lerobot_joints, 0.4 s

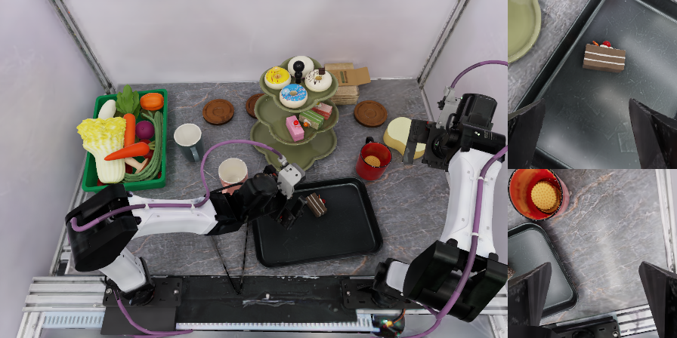R joints -23 72 70 -55 -4 -9, 272 -407 213, 54 -13 -83, -22 -98 2, 92. L joints -62 93 48 14 -9 -7, 220 -76 109, 53 -68 -51, -78 -63 4, 84. Camera -167 -26 940, 50 5 -86, 2 -100 -5
{"right_j1.pos": -22.8, "right_j2.pos": 71.7, "right_j3.pos": 70.2, "right_j4.pos": -54.7, "right_j5.pos": -4.0, "right_j6.pos": -8.8, "right_grip.pos": 99, "left_j1.pos": -62.4, "left_j2.pos": 93.3, "left_j3.pos": 48.0, "left_j4.pos": 13.6, "left_j5.pos": -8.7, "left_j6.pos": -7.3, "left_grip.pos": 91}

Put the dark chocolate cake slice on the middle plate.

{"right_j1.pos": -30.7, "right_j2.pos": 64.0, "right_j3.pos": 69.7, "right_j4.pos": -57.5, "right_j5.pos": -1.0, "right_j6.pos": -3.1, "right_grip.pos": 100, "left_j1.pos": -62.5, "left_j2.pos": 103.5, "left_j3.pos": 54.0, "left_j4.pos": 19.6, "left_j5.pos": -4.7, "left_j6.pos": -2.5, "left_grip.pos": 90}
